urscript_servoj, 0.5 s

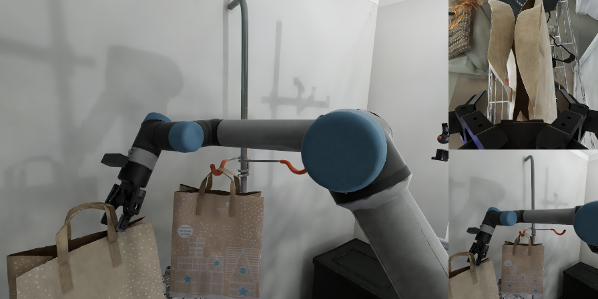R joints -170 -56 59 -89 -56 -80, 658 387 301, -14 54 -83, 99 3 -16, 85. Camera 44 609 596, 71 -68 -17, -69 -72 1
servoj([-2.9730, -0.9850, 1.0323, -1.5577, -0.9813, -1.4005])
rq_move(0)

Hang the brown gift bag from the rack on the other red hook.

servoj([-2.9660, -0.9830, 1.0539, -1.5774, -0.9773, -1.3935])
